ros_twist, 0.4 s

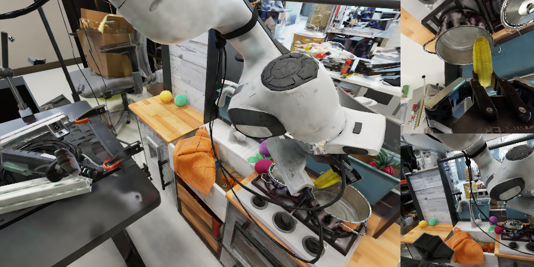R 701 -496 280, 60 -26 -76, 50 86 10, 28. Camera 238 -545 633, 50 63 -60, 79 -62 1

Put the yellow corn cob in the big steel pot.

twist: {linear: {x: 0.002, y: -0.009, z: -0.089}, angular: {x: 0.00, y: -0.01, z: -0.01}}
gripper: {position: 0.000}
